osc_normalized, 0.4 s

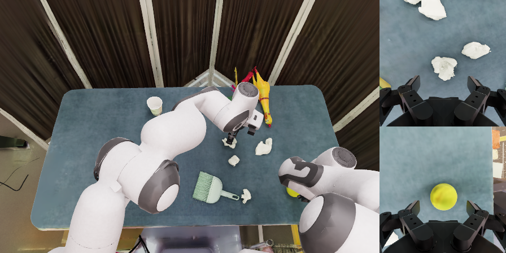R 312 -468 83, 1 0 -100, -98 17 -1, 85. L 542 -217 98, 0 0 -100, -91 42 0, 85. Camera 58 -17 1074, 47 -1 -88, -1 -100 0

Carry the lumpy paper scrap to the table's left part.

[0.003, -0.078, 0.206, 0.000, 0.000, 0.000, -1.00, 0.000, 0.000, 0.000, 0.000, 0.000, 0.000, -1.00]
